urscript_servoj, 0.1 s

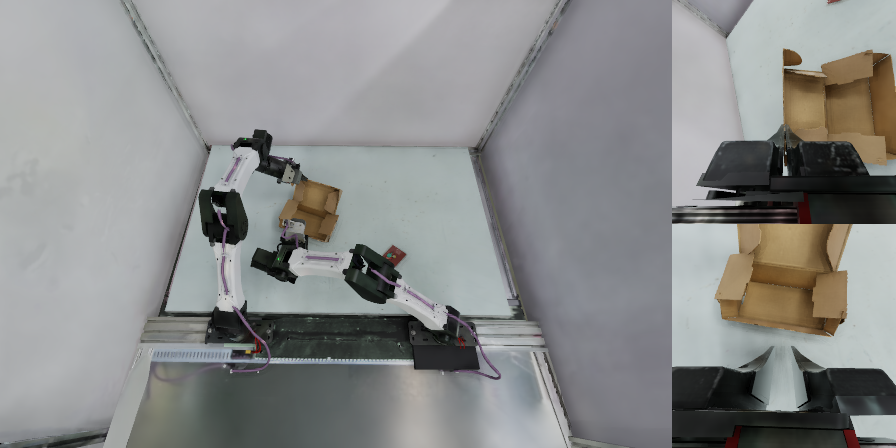R joints 72 143 115 -49 62 74, 283 137 47, 88 -17 -45, -18 -98 1, 27. L joints -6 132 120 -68 59 114, 479 126 155, 0 -86 -50, -81 29 -51, 1. Camera -179 2 985, 50 2 -87, 1 -100 -1
servoj([1.2552, 2.4924, 2.0105, -0.8583, 1.0889, 1.2995]) # right
rq_move(177) # right
servoj([-0.1089, 2.3014, 2.0977, -1.1884, 1.0336, 1.9889]) # left
rq_move(251) # left

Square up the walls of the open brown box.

servoj([1.2528, 2.4807, 1.9824, -0.8363, 1.1241, 1.2952]) # right
rq_move(179) # right
servoj([-0.1039, 2.2945, 2.0963, -1.1985, 1.0296, 1.9958]) # left
rq_move(255) # left
